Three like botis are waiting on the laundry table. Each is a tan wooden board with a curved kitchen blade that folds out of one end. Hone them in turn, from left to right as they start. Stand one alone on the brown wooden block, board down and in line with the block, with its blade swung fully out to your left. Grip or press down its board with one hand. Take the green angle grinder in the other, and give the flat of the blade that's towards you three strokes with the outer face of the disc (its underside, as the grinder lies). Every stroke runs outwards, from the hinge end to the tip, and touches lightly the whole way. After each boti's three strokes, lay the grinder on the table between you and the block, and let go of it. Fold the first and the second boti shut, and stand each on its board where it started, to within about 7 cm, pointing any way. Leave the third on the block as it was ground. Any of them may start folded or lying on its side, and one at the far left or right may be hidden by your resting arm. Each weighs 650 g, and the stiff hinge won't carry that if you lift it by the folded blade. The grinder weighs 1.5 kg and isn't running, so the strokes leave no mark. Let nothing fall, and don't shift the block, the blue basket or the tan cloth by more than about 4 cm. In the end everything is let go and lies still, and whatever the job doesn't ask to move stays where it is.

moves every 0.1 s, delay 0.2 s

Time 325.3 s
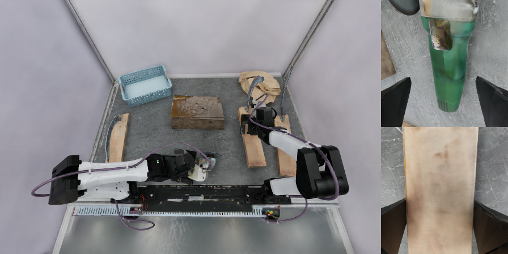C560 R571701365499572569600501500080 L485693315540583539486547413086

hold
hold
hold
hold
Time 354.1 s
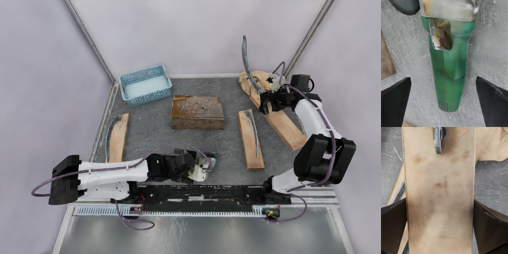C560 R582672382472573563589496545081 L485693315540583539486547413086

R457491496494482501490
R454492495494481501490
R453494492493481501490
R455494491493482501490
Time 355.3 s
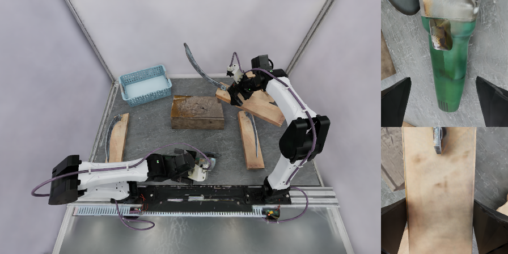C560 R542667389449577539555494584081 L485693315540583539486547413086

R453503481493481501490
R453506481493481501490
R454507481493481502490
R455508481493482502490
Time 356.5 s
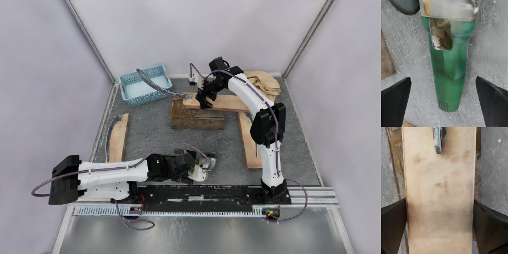C560 R506676391435575514515495599081 L485693315540583539486547413086

R483501478492491503490
R486500478492492503490
R488498477492493503490
R490497478492493503490
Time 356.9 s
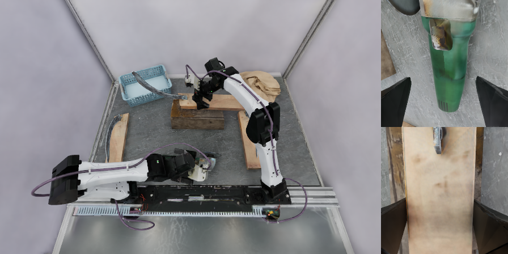C560 R500679391433574510509494599081 L485693315540583539486547413086

R490496479492493503490
R489496480492493503490
R492496478492494502490
R495497477492495501490
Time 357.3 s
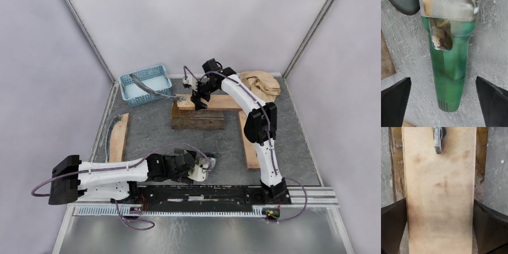C560 R498679392432573509506494600081 L485693315540583539486547413086

R498495476491496501490
R499495477492496501490
R500495478492497501490
R500495478492497501490
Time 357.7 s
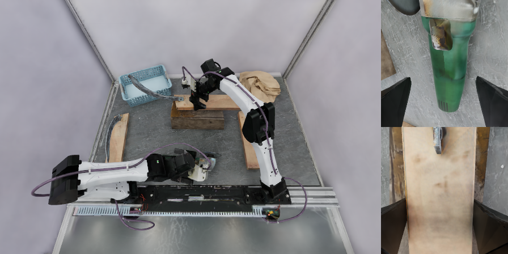C560 R497679391432573508505494600081 L485693315540583539486547413086

R500495479492497501490
R500495482493497500490
R501495486495498500490
R502494492
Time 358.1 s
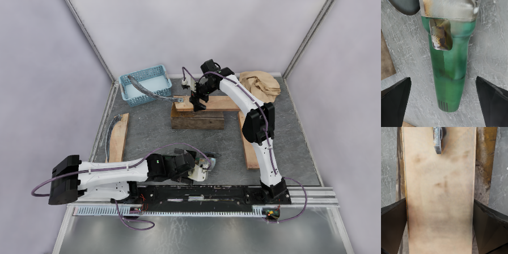C560 R496680387431573502503500600081 L485693315540583539486547413086

R501494498
R501494501
R501494503
R501494503
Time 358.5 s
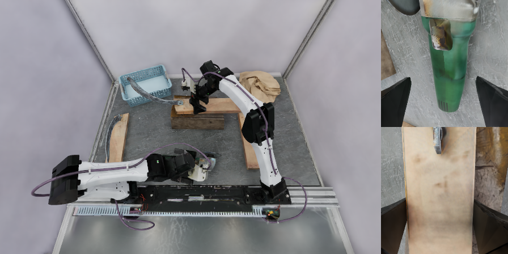C560 R496680385431573499502503600081 L485693315540583539486547413086

R501494503
R501495502
R501495502
R501495502
R500496502
R500496501
R500496501
R500497501
R500498501
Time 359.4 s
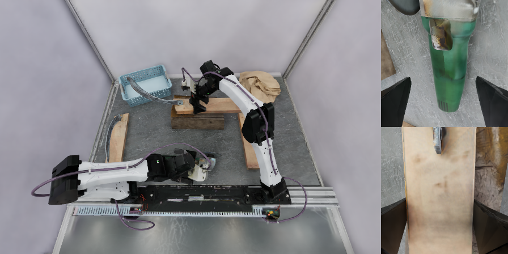C560 R496679385431572499502502600081 L485693315540583539486547413086

hold
R500502501
R500503501
R500503501
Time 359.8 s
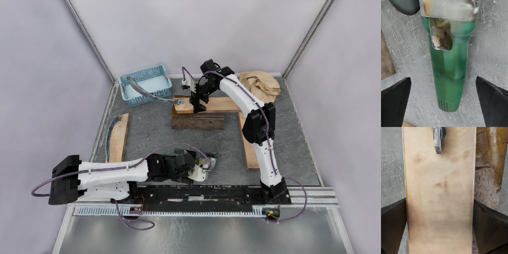C560 R496678385431572500502501600081 L485693315540583539486547413086

R500503501
R500502501
R500503501
R500503500
R500511500 L504510503500499500492
R500519500 L509520506500499500492
R501526500 L513526507500499500494
R502529498 L514528507
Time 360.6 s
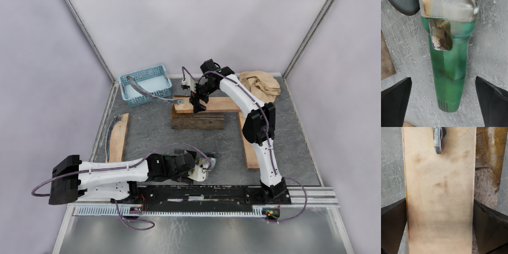C560 R496678386430572501502500600081 L486695315540583539486547413079

R502522498 L512518507
R501515499 L513512508501500497500
R501513498 L511510507501500497500
R502514497 L509511507
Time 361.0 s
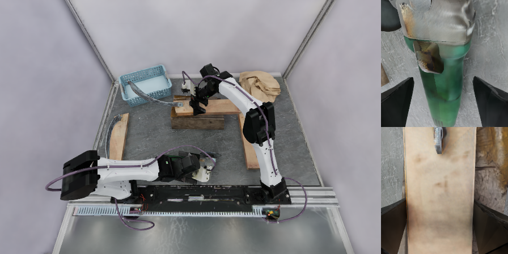C560 R496684386430572501501501600081 L490702316539584538485547413079

R502512497 L506509505
R503512497 L504508504
R503512496 L504508503
R503512497 L503509503
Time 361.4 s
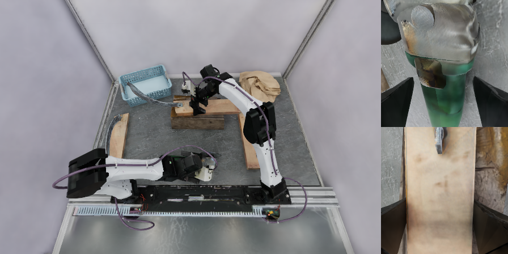C560 R496685386430571501501500600081 L492704317540583539486547413079

R503512496 L502509503
R503512496 L501508502
R502512496497500498490 L501507502
R502512496497500498490 L501507502
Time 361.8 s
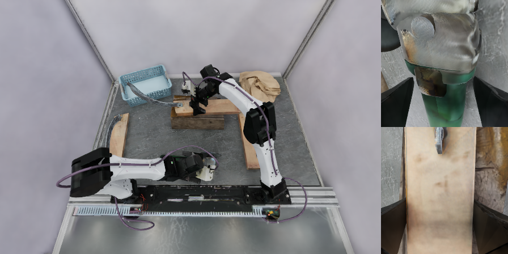C560 R496684386430571502501499600081 L493705318540583539486548413079

R503512496497501498490 L501508502
R503511497497501498490 L500507502
R503511497497501498490 L499506502
R503511497496501497490 L499504501
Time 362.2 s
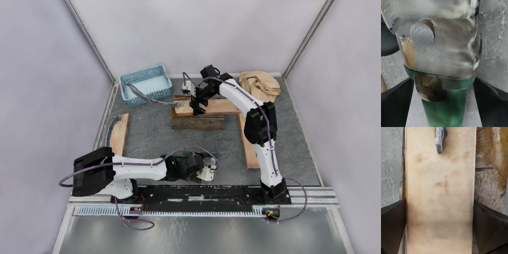C560 R496684386429570502501498600081 L494706318540583539486548413079

R503511497496501497490 L498504501
R503511497496501497490 L498505501
R503510498497501497490 L498505501
R503510497497500497490 L498504500
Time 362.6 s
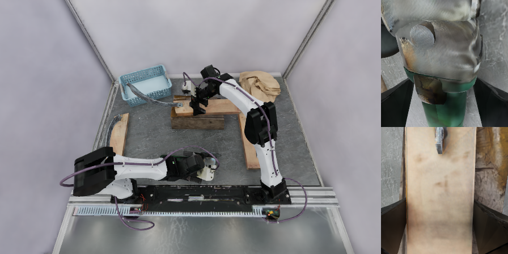C560 R496684386429570502501498600081 L494706318540583539486548413079

R503510498497500498490 L498504500
R503510498497501498490 L497504499
R503510498497500498490 L497504499
R502509497497500498490 L497504499
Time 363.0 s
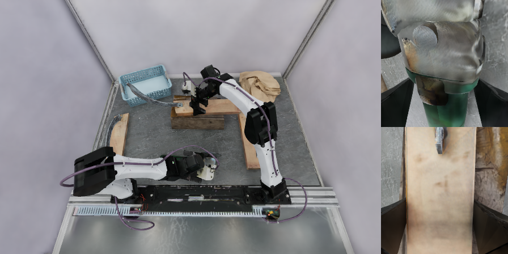C560 R496684386429570502501498600081 L494706318541582539486548413079

R502509497497500498490 L497504499
R502509497497500497490 L497504499
R503509498498501497490 L497504499
R503508499498501497490 L497504499
R503508499499501497490 L497504499
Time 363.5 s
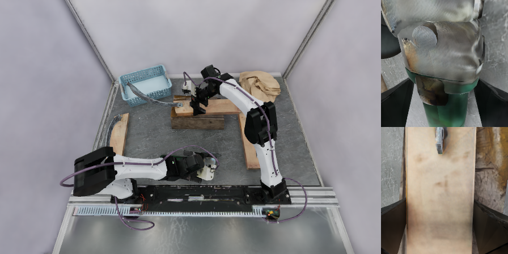C560 R496684386428570501501499600081 L494706318541582539486548413079

R503508499499501497490 L497504500
R503508498499501497490 L497504500
R503507499499501497490 L497504499
R503507499499501497490 L497504499
R503507499 L497504499
R503507498 L497504499
R503507498 L497504499
R503507498 L497504500
R503507498 L497504499
R503507498 L497504499499499501460
R503507498 L497504499499499501460
R503507498 L497502502501498501460
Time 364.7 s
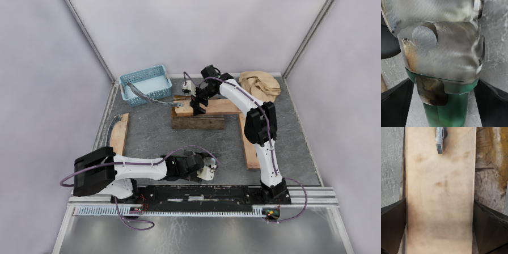C560 R496684386428570501501499600081 L494707318541583538485547413069

R503507498 L497502502501498501460
R503507498 L497501502501498501460
R503507498 L497492502
R503507498 L497483502
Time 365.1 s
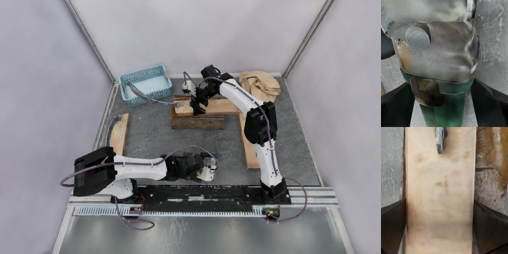C560 R496684386428570501501499600081 L494707318541583537485547413069

R503507498 L497471502
R503507498 L497458502
R503507498 L499458503
R503507498 L502460504503499498490
R503507498 L509461508505499494490
R503507498 L513461511507498492490
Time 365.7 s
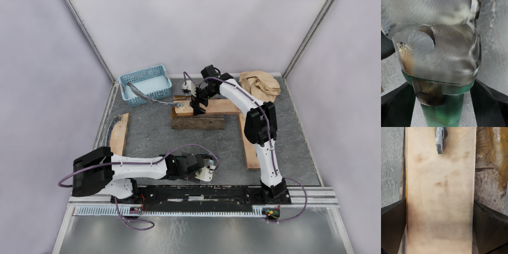C560 R496684386428570501501499600081 L490706315534588533482541411067

R503507498 L514461511507498491490
R503507498 L515461512507498491490
R503507498 L516462512508498490490
R503507498 L522464514508498488490
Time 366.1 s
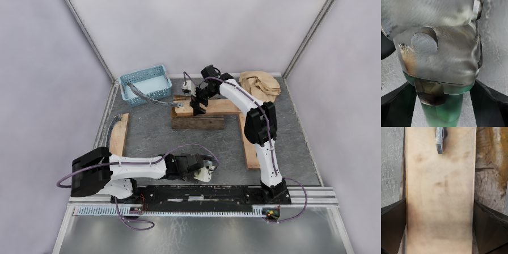C560 R496684386428570501501499600081 L487706314530590532480538410067

R503507498 L527466516509498486490
R503507498 L528471516509498486490
R503507498 L523479514508498489490
R503507498 L516489511506499492490
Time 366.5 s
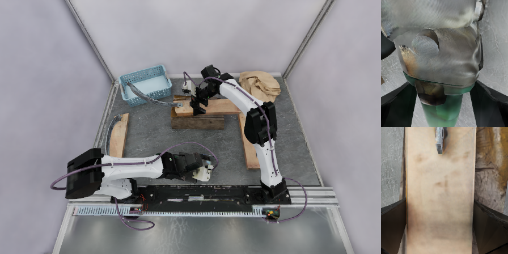C560 R496684386428570501501499600081 L489700315534588534482541411067

R503507498 L510496506504499495490
R503507498 L508499503502500496490
R503507498 L507500502502500496490
R503507498 L506500502501500497490
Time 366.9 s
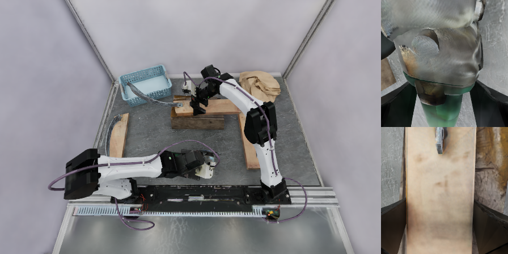C560 R496684386428570501501499600081 L492697318537585538485546412067

R503507498 L504501501
R503507498 L501503500
R503507498 L499504498
R503507498 L498504498
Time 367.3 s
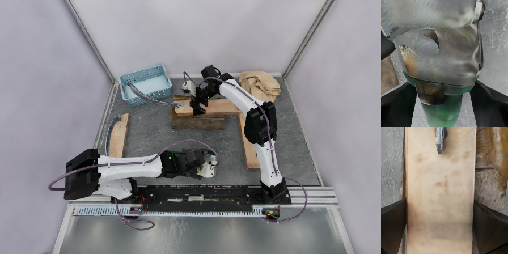C560 R496684386428570501501499600081 L494696318540583539487547413067

R503507498 L497505499
R503507498 L497504499
R503507498 L497504499
R503507498 L498504498
R503507498 L497504499
R503507498 L498504499
R503507498 L498503499
R503507498 L499502499
R503507498
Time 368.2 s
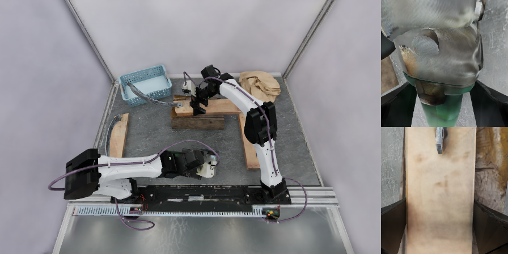C560 R496684386428570501501499600081 L493696318540583539487547413067

R503507498
R503507498
R503507498
R503507498
R503507498 L489494507499499501490
R503507498 L478487515498497502490
R503507498 L469481521497495502490
R503507498 L461474523497495503490
R503507498 L461469520496496503490
R503507498 L466467516496499502490
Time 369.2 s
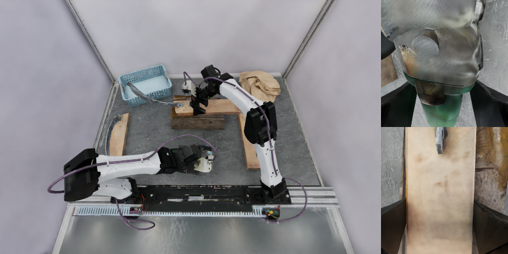C560 R496684386428570501501499600081 L484695326533585541495545411067

R503507498 L469465515495500502490
R503507498 L471463516496500500490
R503507498 L472461517496500499490
R503507498 L470461516497500499490
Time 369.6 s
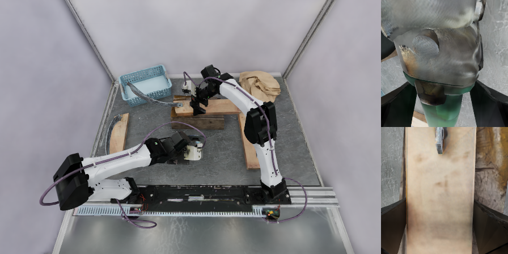C560 R496684386428570501501499600081 L474690332526587541499543410067

R503507498 L470461513496501499490
R503507498 L470462511496501498490
R503507498 L470463509496502498490
R503507498 L470462510497502497490
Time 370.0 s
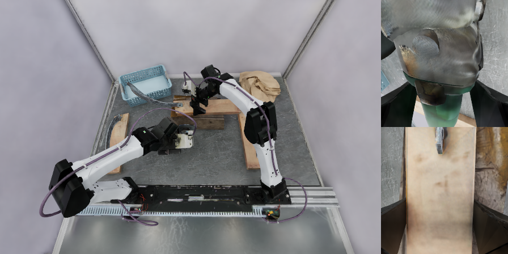C560 R496684386428570501501499600081 L461683341520589541507541409067

R503507498 L471463509497502496490
R503507498 L473466514497501496490
R503507498 L476470518496501497490
R503507498 L481475521496502497490
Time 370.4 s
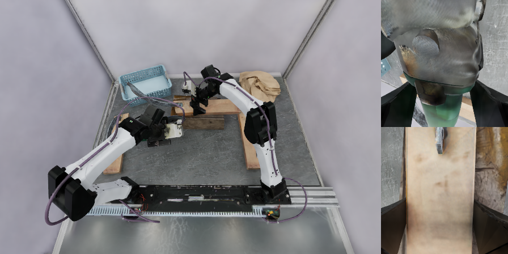C560 R496684386428570501501499600081 L451677347516590541513540409067

R503507498 L492483516495504497490
R503507498 L498490514495505497490
R503507498 L502493510495505496490
R503507498 L503494510495504496490
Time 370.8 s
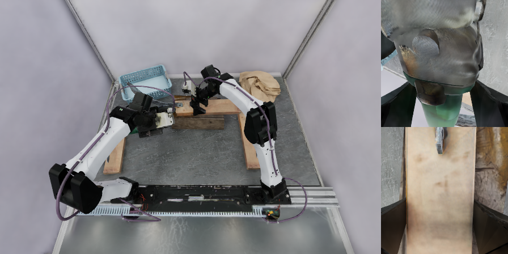C560 R496684386428570501501499600081 L443673354511591541517539409067

R503507498 L501492511496503495490
R503507498 L501490510497503495490
R503507498 L503488509498503495490
R503507498 L504488507498503495490
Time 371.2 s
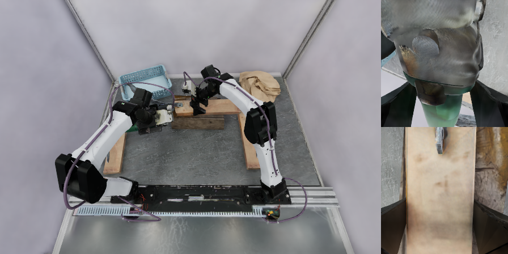C560 R496684386428570501501499600081 L441675358509592537517535408067

R503507498 L506489506498504495490
R503507498 L505489506498503495490
R503507498 L504489505498503495490
R503507498 L505488503498503495490
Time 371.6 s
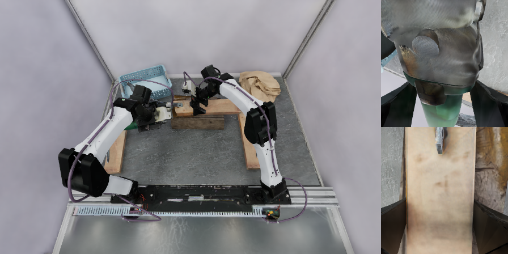C560 R496684386428570501501499600081 L440676361508593536517534408067

R503507498 L506487501499504495490
R503507498 L507487499499504494490
R503507498 L508487498499504494490
R503507498 L508487497499504494490
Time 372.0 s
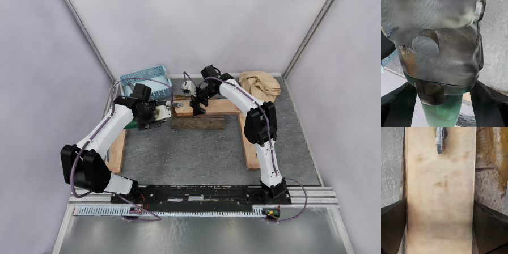C560 R496684386428570501501499600081 L439676362508593536517534408067

R503507498 L508487497499504494490
R503507498 L508488497499503495490
R503507498 L506492497499503495490
R503507498 L505497495499502497490
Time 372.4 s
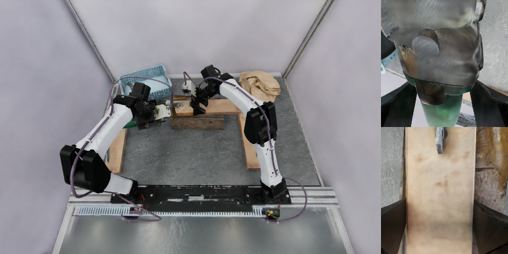C560 R496684386428570501501499600081 L440674363510593536517534407067

R503507498 L503500494
R503507498 L501501495
R503507498 L500500497
R503507498
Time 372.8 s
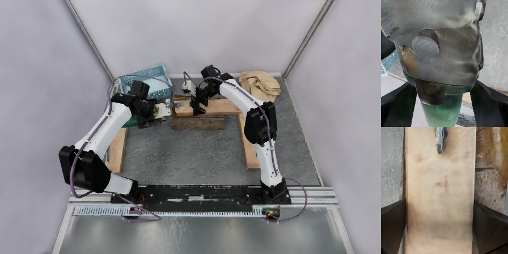C560 R496684386428570501501499600081 L441673362513593534516532407067

R503507498
R503507498
R503507498 L499499507
R503507498 L498499513
R503507498 L497496521503498500490
R503507498 L497493528506497500490
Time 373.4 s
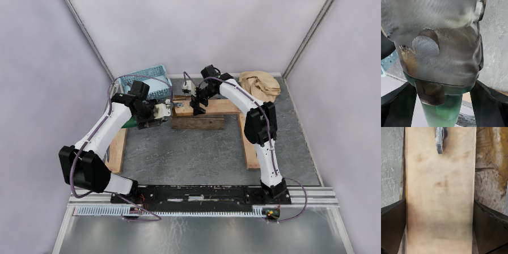C560 R496684386428570501501499600081 L441673362513593534516532406067

R503507498 L495493528506497500490
R503507498 L493494524506498501490
R503507498 L483494517504499504490
R503507498 L475493513502500507490
